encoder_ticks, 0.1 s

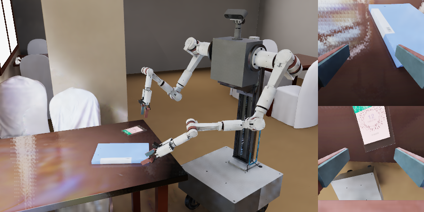R joints 121 -80 -82 -100 11 120 11, 528 -378 96, 21 4 -98, -27 -96 -10, 78. L joints -124 -89 130 -61 -44 36 27, 824 61 60, 53 -62 -58, -75 -66 1, 78. Torso joints 558. Base. Camera 1575 1204 864, -56 -75 -34, -80 60 0
3426,1138,1113,914,2169,3413,2177,78,643,1038,3526,1349,1552,2459,2354,78,558,0,0,2048

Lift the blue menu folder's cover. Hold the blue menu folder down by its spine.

3485,1074,1119,1034,2099,3376,2243,78,643,1038,3526,1349,1552,2459,2354,78,558,0,0,2048
